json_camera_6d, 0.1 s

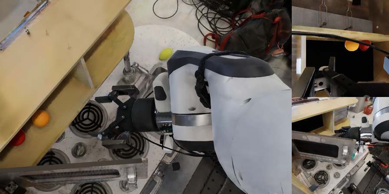R -121 46 714, -92 6 39, -11 91 -41, 82. Camera 970, 0 -41 -91
{"arm": {"position": [-0.121, 0.046, 0.714], "rotation": [0.378, 0.418, 0.826, -0.109, 0.906, -0.408], "gripper": 0.082}}

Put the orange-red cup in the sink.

{"arm": {"position": [-0.121, 0.044, 0.717], "rotation": [0.379, 0.417, 0.826, -0.108, 0.907, -0.407], "gripper": 0.081}}
